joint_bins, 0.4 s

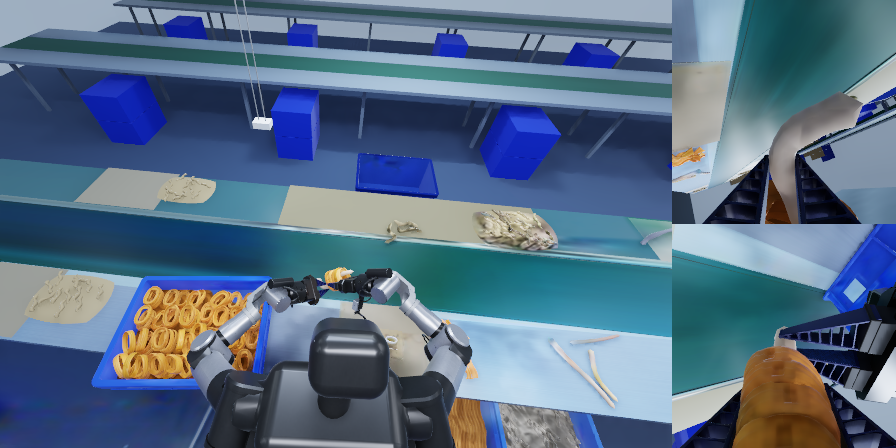R joints -51 -44 39 -96 -72 52 112, 480 1 196, 30 64 -70, -50 73 46, 61. L joints -38 46 -36 -97 69 40 -46, 483 39 150, 46 -63 -63, 89 32 33, 22. Camera -76 11 1264, 64 -1 -77, 3 -100 3

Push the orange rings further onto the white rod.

128 135 128 134 132 128 125 51 128 128 128 128 128 128 128 0
